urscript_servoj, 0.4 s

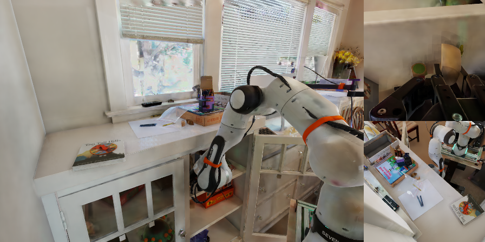R joints -33 61 11 -114 -12 208 6, 626 -196 26, 57 -3 -82, 35 91 21, 24. Camera 129 540 697, 55 -78 -29, -82 -57 -2
servoj([-0.5830, 1.0699, 0.1898, -1.9860, -0.2166, 3.6225, 0.0970])
rq_move(185)

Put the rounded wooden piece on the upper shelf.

servoj([-0.5755, 1.0771, 0.1852, -1.9726, -0.2071, 3.6141, 0.0777])
rq_move(255)
